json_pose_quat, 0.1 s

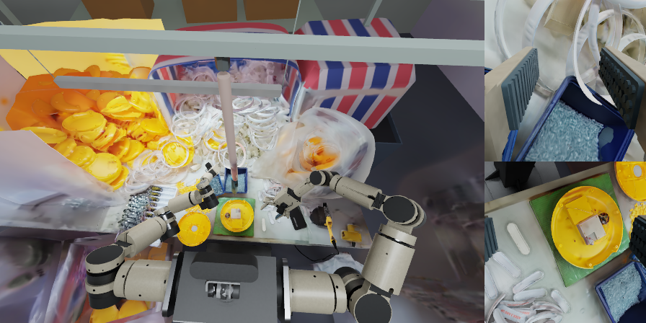R 290 -147 267, -22 48 -85, 38 84 38, 76. L 574 141 165, 67 -4 -74, 47 -75 46, 40. Camera 33 -43 1219, 48 3 -88, 6 -100 0
{"right": {"position": [0.290, -0.147, 0.267], "rotation": [0.157, -0.165, -0.947, -0.227], "gripper": 0.076}, "left": {"position": [0.574, 0.141, 0.165], "rotation": [0.143, 0.875, 0.321, 0.332], "gripper": 0.040}}

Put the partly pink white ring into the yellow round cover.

{"right": {"position": [0.276, -0.090, 0.257], "rotation": [0.199, -0.167, -0.924, -0.281]}, "left": {"position": [0.574, 0.140, 0.164], "rotation": [0.144, 0.875, 0.322, 0.330]}}
